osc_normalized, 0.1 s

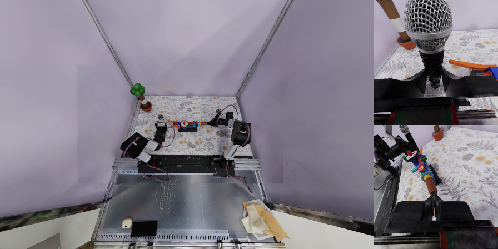R 349 -202 97, 26 95 -14, 88 -30 -38, 0. L 335 225 107, 99 12 -6, 12 -99 -6, 37. Camera -175 -4 972, 50 0 -87, 1 -100 0

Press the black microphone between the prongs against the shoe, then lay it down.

[0.000, 0.000, 0.000, 0.000, 0.000, 0.000, 1.00, -0.008, 0.000, -0.012, 0.014, 0.010, 0.024, 0.41]
